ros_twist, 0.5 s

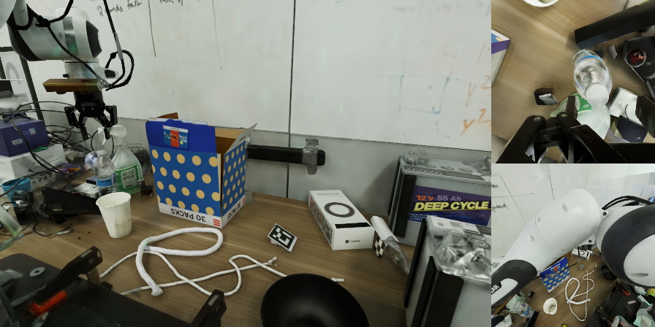R 521 517 249, -3 1 -100, -49 87 2, 60. Camera -5 -249 451, 84 41 -35, 43 -90 -2

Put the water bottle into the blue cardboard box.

twist: {linear: {x: 0.001, y: -0.001, z: 0.001}, angular: {x: 0.00, y: 0.00, z: 0.00}}
gripper: {position: 0.060}
